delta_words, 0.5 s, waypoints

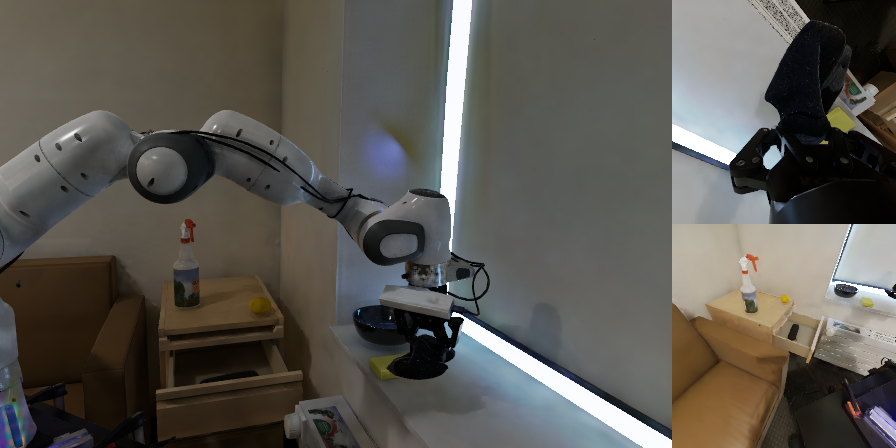R 201 411 892, 9 99 15, -84 -1 54, 61. Camera 554, 0 16 99, 100 -3 0

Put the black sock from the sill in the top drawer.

R left 10 down 2 away 9 cw 1 tipright 1 close 38
